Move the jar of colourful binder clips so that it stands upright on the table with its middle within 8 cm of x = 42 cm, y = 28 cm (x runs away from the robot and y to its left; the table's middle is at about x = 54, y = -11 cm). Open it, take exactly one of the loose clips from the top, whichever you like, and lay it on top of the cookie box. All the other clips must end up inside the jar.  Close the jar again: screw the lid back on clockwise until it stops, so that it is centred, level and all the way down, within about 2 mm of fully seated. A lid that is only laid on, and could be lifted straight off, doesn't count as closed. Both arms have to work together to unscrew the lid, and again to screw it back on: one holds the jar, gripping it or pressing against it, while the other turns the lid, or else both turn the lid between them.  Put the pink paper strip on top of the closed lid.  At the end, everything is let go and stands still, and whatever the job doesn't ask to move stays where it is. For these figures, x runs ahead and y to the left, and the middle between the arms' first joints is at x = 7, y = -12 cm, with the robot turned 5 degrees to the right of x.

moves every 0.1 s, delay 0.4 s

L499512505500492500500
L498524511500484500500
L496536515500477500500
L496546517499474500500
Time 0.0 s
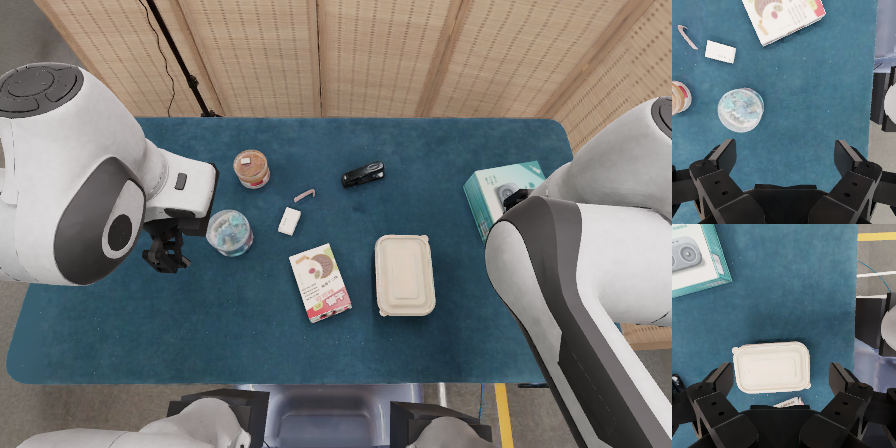C568 R570638291500600501494501400085e560555172 L445639299500600500494500400085e436555181

L497549517498473499500
L498550517498472499500
L498548518498472499500
L498548518498471499500
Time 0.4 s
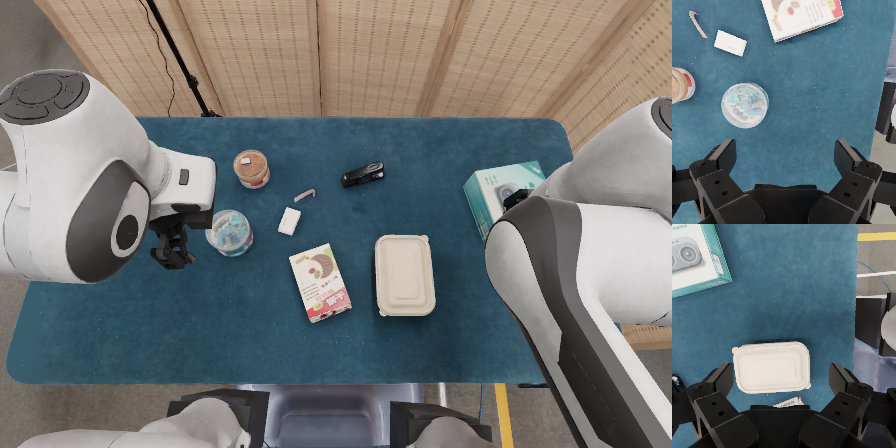C568 R570638291500600501494501400085e560555172 L444643302499600502507502400085e437554183

L498547518498471499500
L498547518498471499500
L498547519498472499500
L498548519498472499500
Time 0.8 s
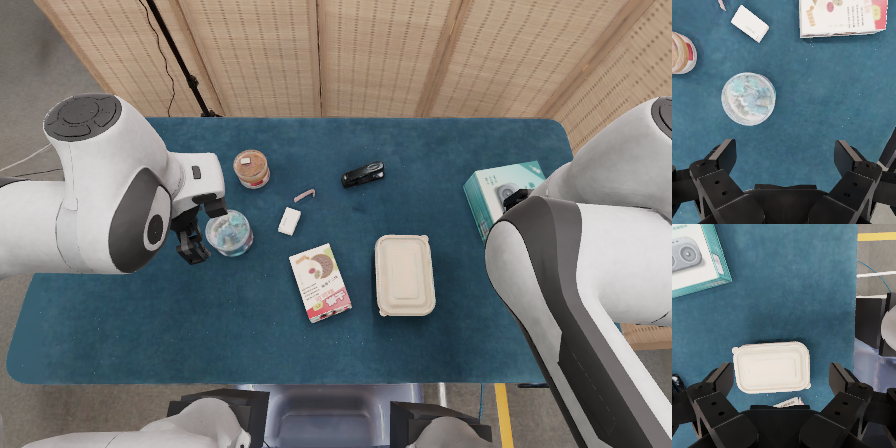C568 R570638291500600501494501400085e560555172 L442656307499600502533502406085e440550194

L498545519498473499500
L499540519498476499500
L500534518498479499500
L500523515498485499500
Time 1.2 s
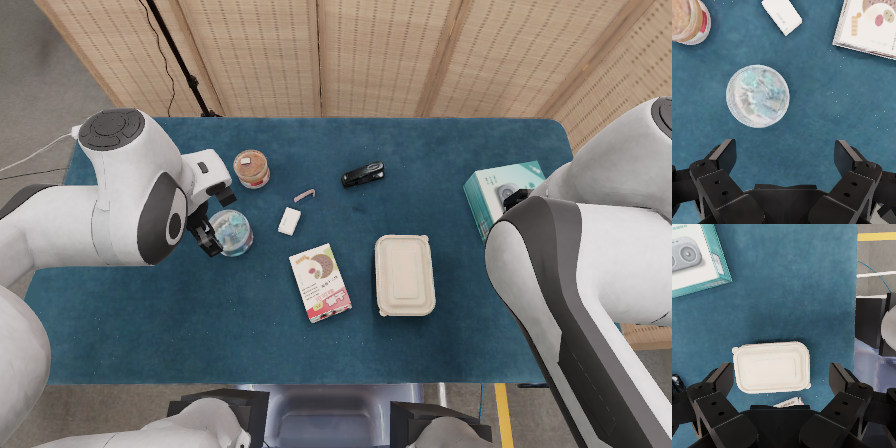C568 R570638291500600501494501400085e560555172 L441668312499600502557502418085e441547207

L500519513498488500500
L499517512499489500500
L499516511499490500500
L499516509499491500500
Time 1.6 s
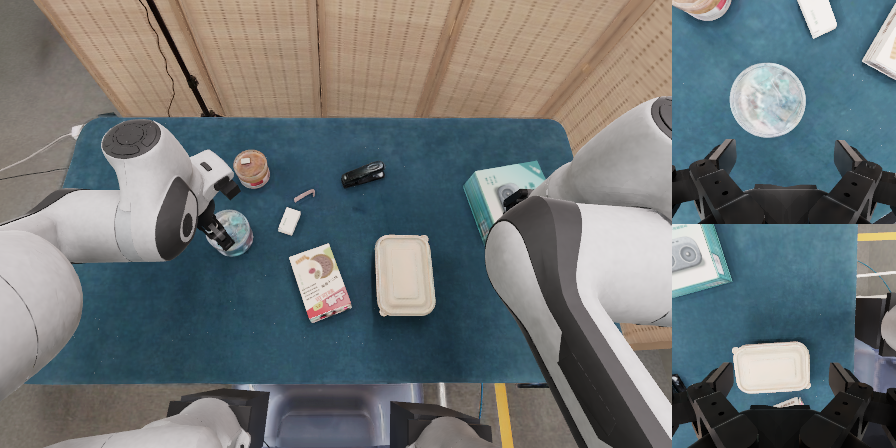C568 R570638291500600501494501400085e560555172 L440678316500600501574501433085e441547220

L499515509499492501500
L499515509499493501500
L499514508499493501500
L499513508499494501500
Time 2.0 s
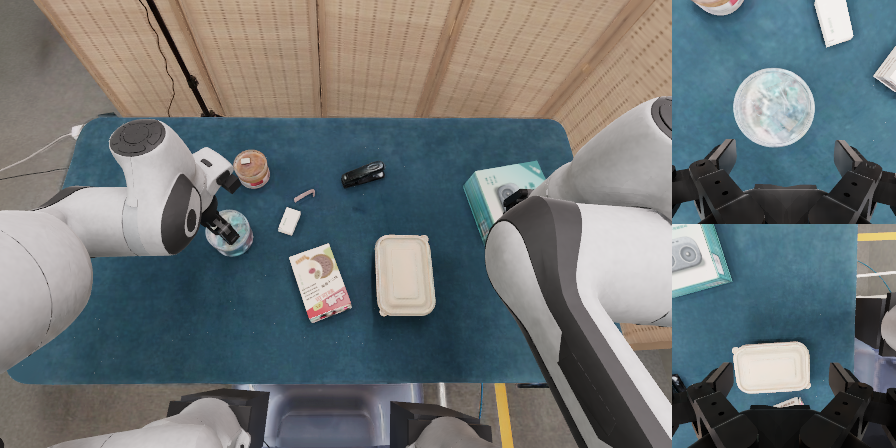C568 R570638291500600501494501400085e560555172 L440682319500600501580500440085e440547226

L498511506499495501500
L499509504499497500500
L499507503
L499506503
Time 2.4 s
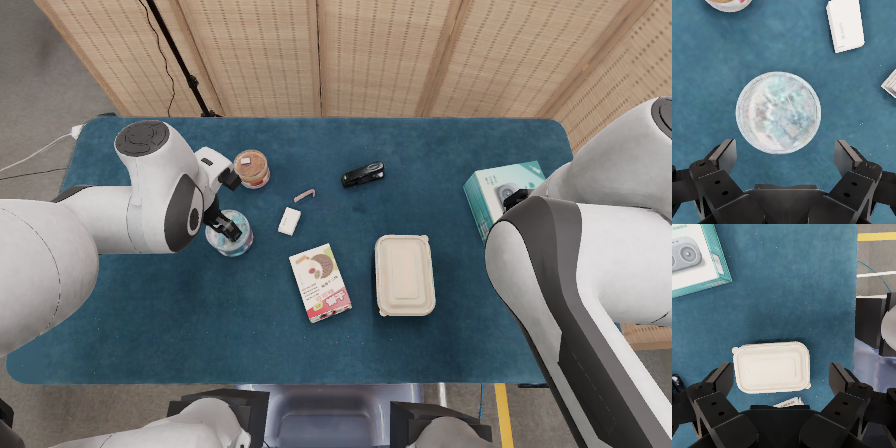C568 R570638291500600501494501400085e560555172 L440684320500600501584500446085e440548229

L500505503
L500505503
L500505502
L500504501
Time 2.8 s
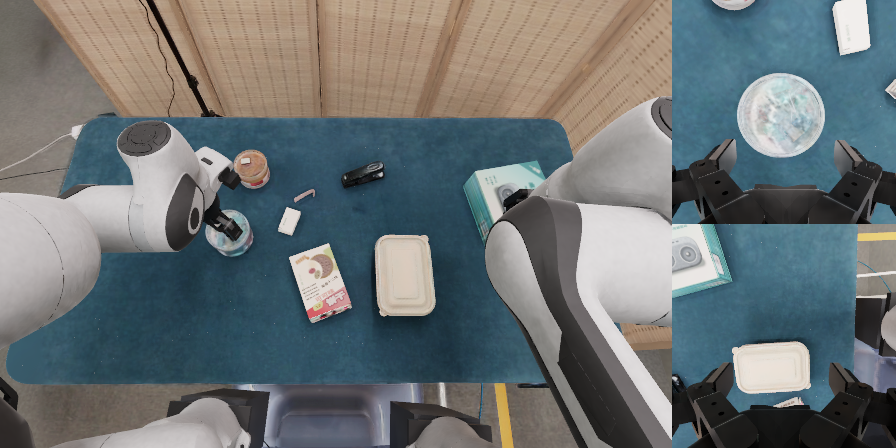C568 R570638291500600501494501400085e560555172 L439685321500600501585500447085e439548231

L500503501
hold
hold
hold
hold
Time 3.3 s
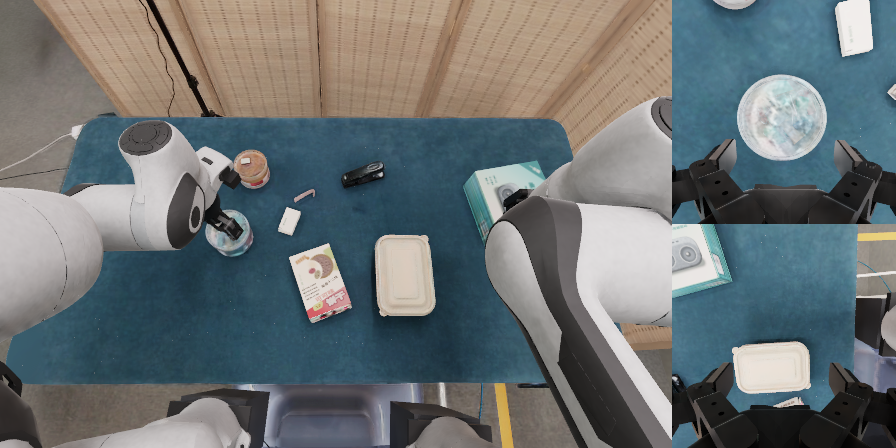C568 R570638291500600501494501400085e560555172 L439687322501600500586500448085e439548233

hold
hold
hold
hold
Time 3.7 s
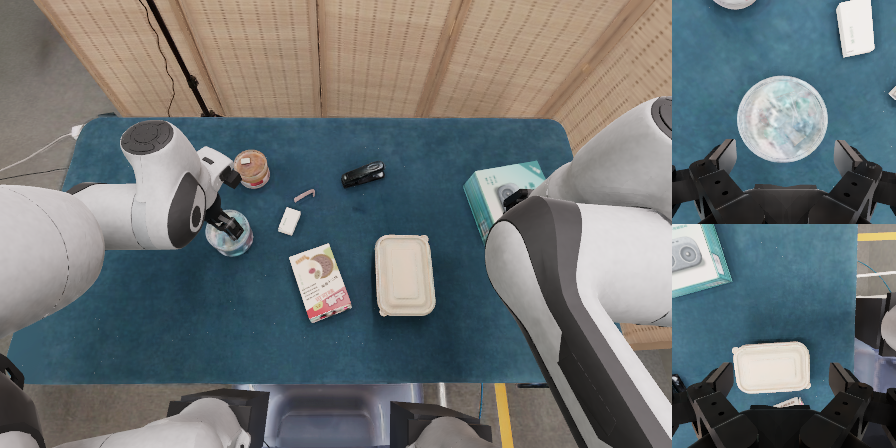C568 R570638291500600501494501400085e560555172 L439687322500600500586500448085e439548234

hold
L507503512
L513506525500499501500
L515508527
L519513534
L521517538499499499500
L519516534
L514521523
L508526511
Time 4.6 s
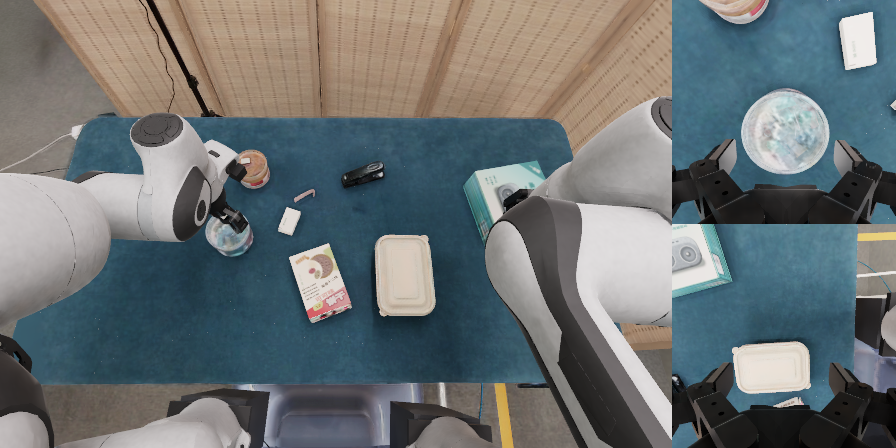C568 R570638291500600501494501400085e560555172 L441687326499600501586502449085e439549236

L504531504
L502535501
L501537502
L501538502
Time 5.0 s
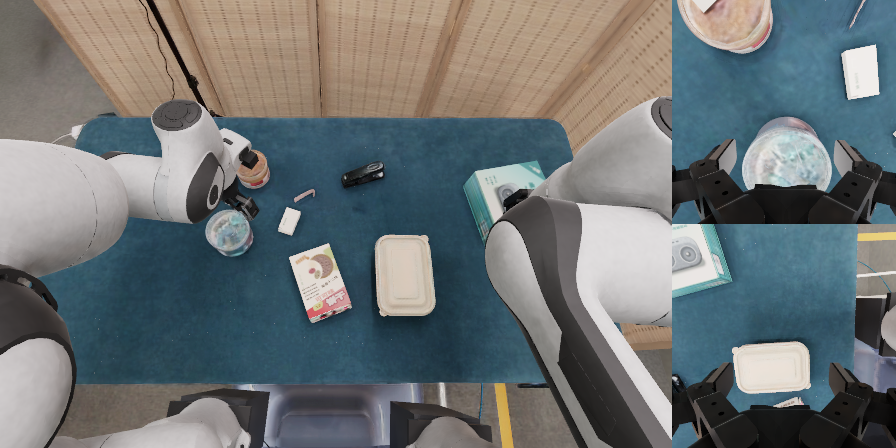C568 R570638291500600501494501400085e560555172 L445690334499600501586501450085e438552245

L499529500
L498520498
L496510496
L494504494
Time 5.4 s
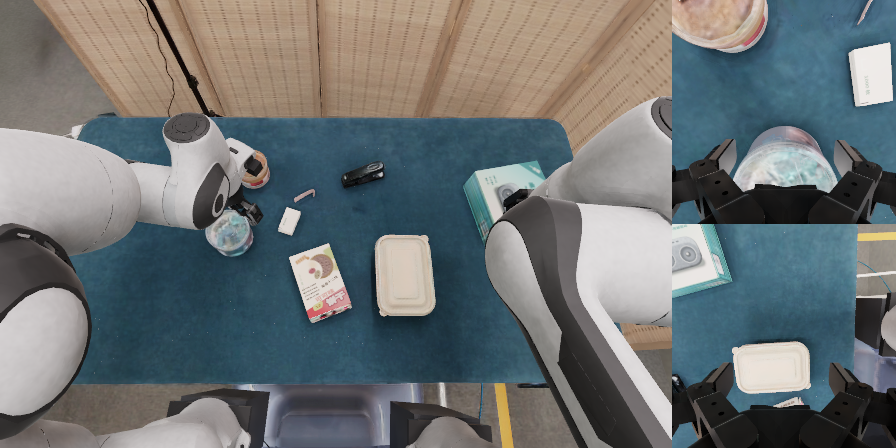C568 R570638291500600501494501400085e560555172 L446699335500600501586500450085e436555253

L489501491
L484501488
L474501483
L466499479
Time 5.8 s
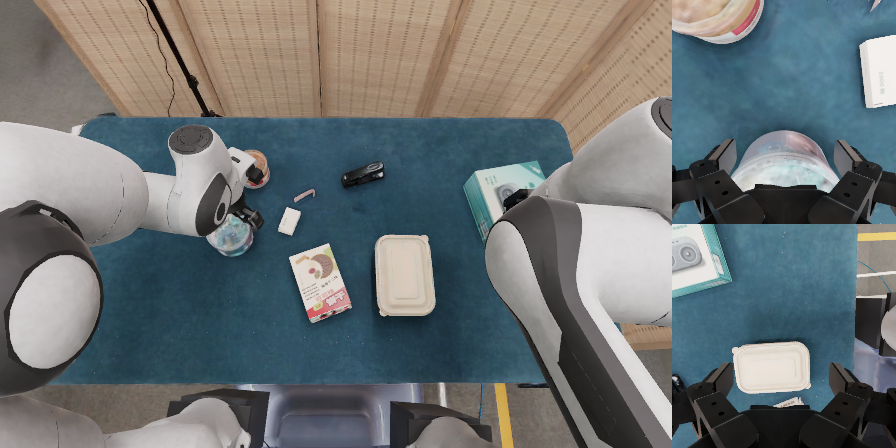C568 R570638291500600501494501400085e560555172 L446705334500600500587500450085e435558258

L457498474
L453496471500501500500
L463495475
L464495474500500500500
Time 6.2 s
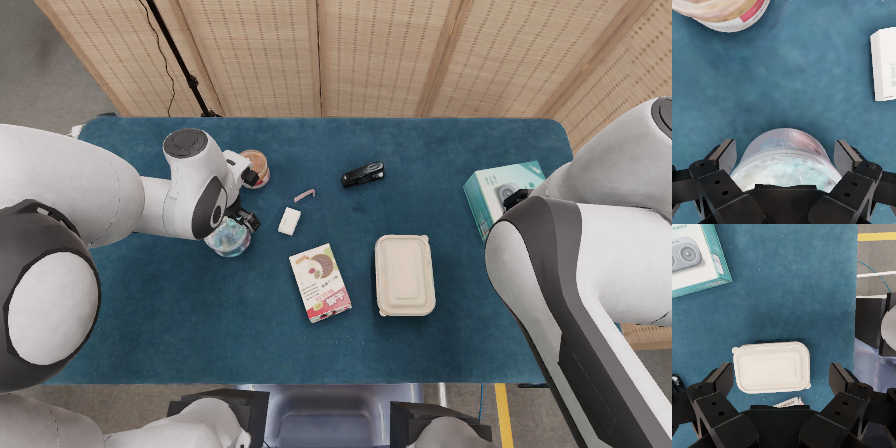C568 R570638291500600501494501400085e560555172 L442707332500600500587500451085e434558257

L464495473501499500500
L472495477
L467495474501497499500
L464495473500495499500
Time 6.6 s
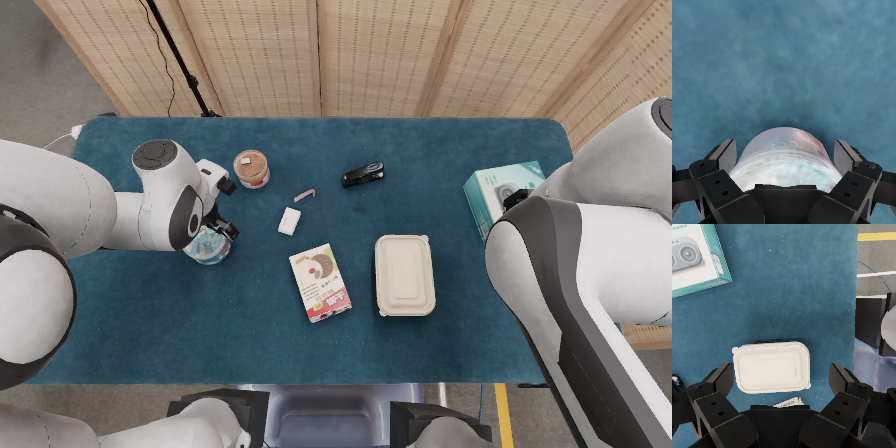C568 R570638291500600501494501400085e560555172 L430707327499600499587500451085e431556255

L470495476500496499500
L473495480500491500500
L479495484501486500500
L487496488501488500500
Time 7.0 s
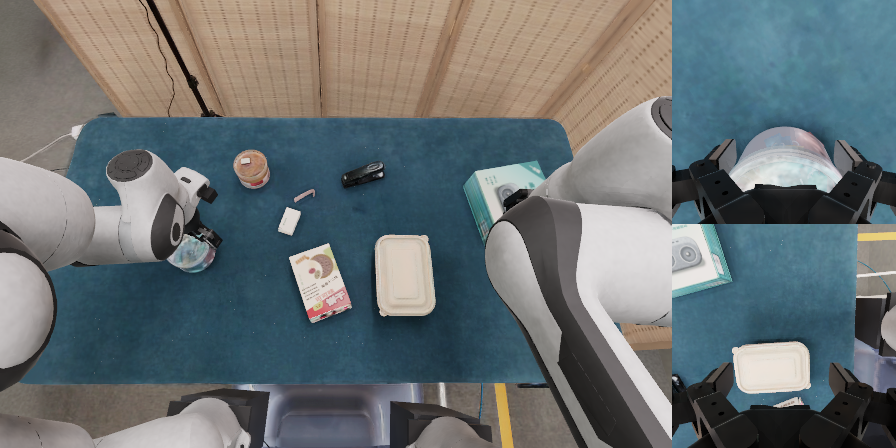C568 R570638291500600501494501400085e560555172 L421707322499600500589500454085e429555252

L494496491501492499500
L501494500501496499500
L506492508
L502486512501490499500
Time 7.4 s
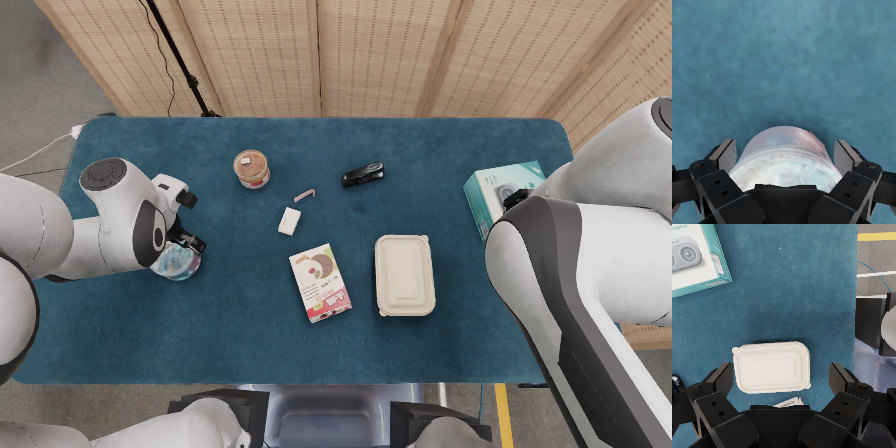C568 R570638291500600501494501400085e560555172 L412707318499600499593501463085e428554250

L499480514500482499500
L495482510499475499500
L493486504499473499500
L495491499499480499500
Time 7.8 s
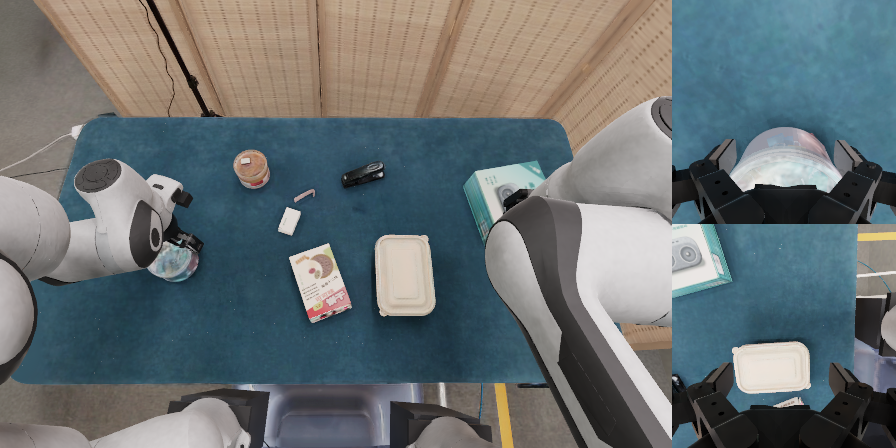C568 R570638291500600501494501400085e560555172 L411706318499600500594501466085e427554250

L495494495498481499500
L496496494498481499500
L496496494498481499500
L496495494499481498500
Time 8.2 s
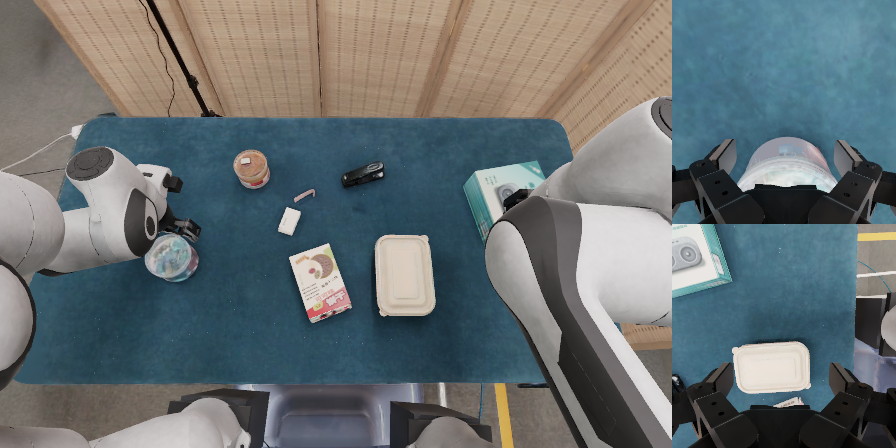C568 R570638291500600501494501400085e560555172 L409703322499600501599501486085e428554249

L496495493499480498500
L496495493499481498500
L499495494498486499500
L502495495498492499500
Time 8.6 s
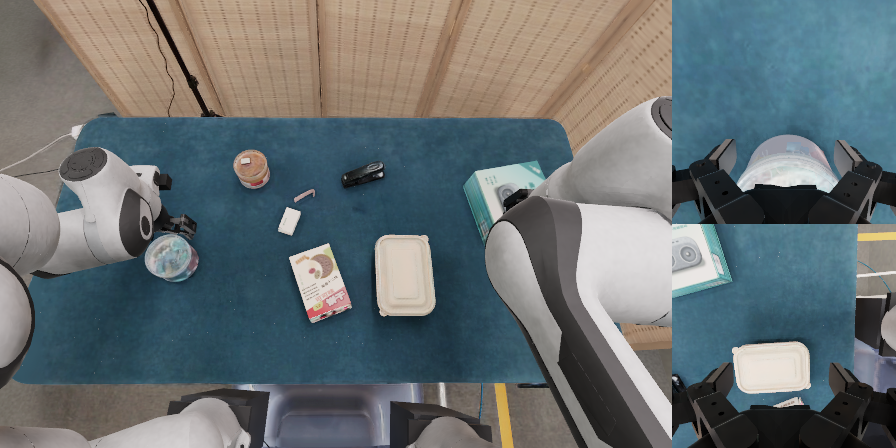C568 R570638291500600501494501400085e560555172 L406703321498600501600501507085e428554249

L504495496498496499500
L504495496
L504495496
L503495496
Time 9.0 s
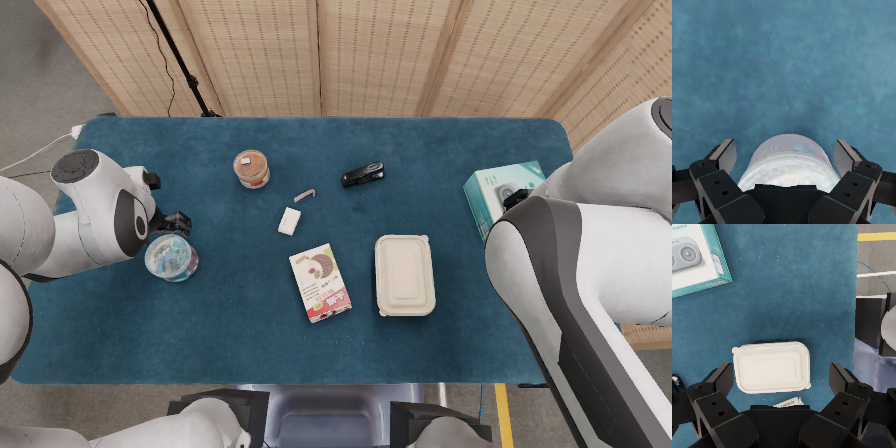C568 R570638291500600501494501400085e560555172 L404703320499600501597501523085e427554248

L503495497
L502496498
L502498499
hold
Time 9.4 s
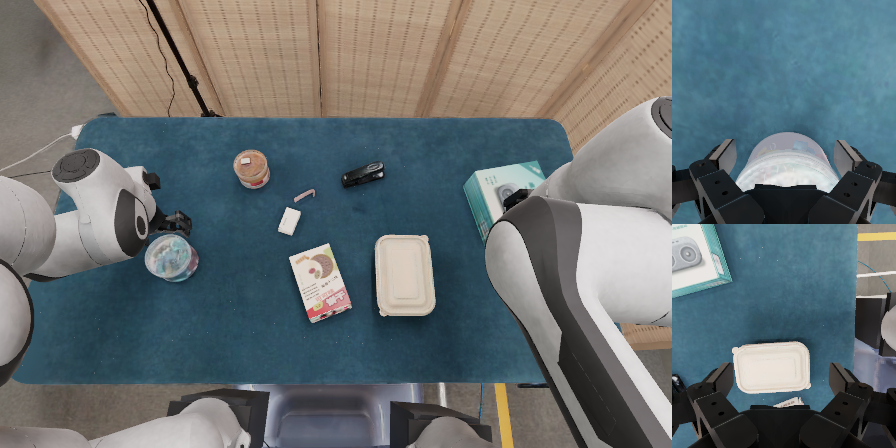C568 R570638291500600501494501400085e560555172 L404702320499600500597501525085e428554248

hold
L500502499
L499502499
L499502499
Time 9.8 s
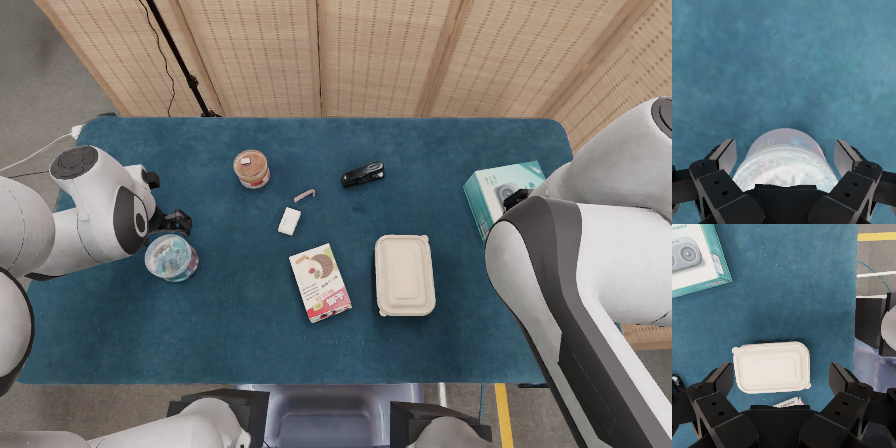C568 R570638291500600501494501400085e560555172 L405701320500600499597501526085e429553247

L499502499
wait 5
R501501501500499499500e500499502
R503503504499497496500e499497506
R505506509498494492500e499494514
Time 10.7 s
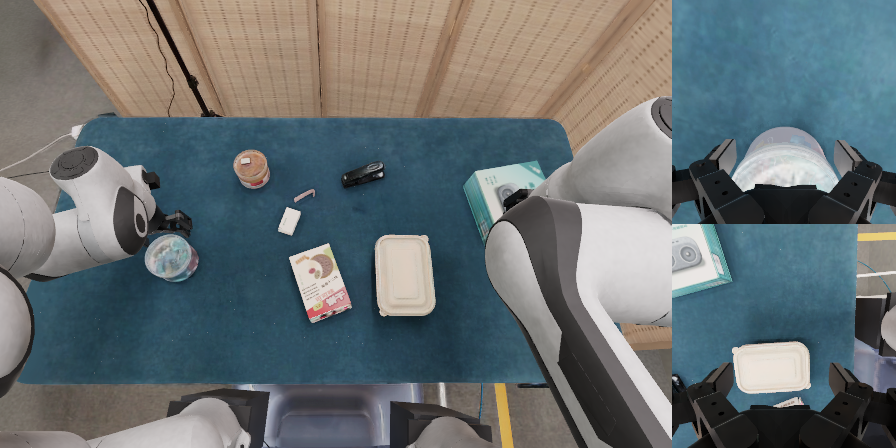C568 R570638291500600501494501400085e560555172 L405701319500600499597501525085e429553247

R508510516497489487500e498489524
R509514525495484483500e497485537
R508519534494479480500e496481550
R505523542492474477500e496479561
R500528550491469476500e495480571
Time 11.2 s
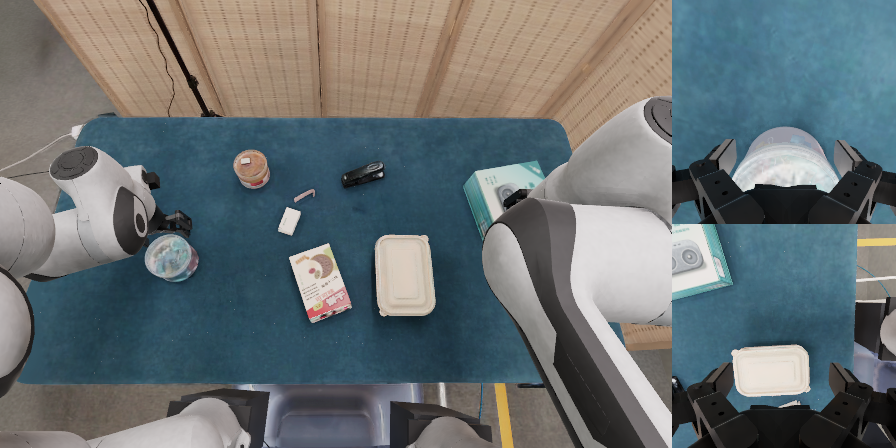C568 R571638291504600500496500400085e560554173 L405701319500600499597500525085e429553247

R491533557490464475500e495482579
R479539564489459476500e495486586
R466546568488455478500e495491592
R450554569488451481500e496498597
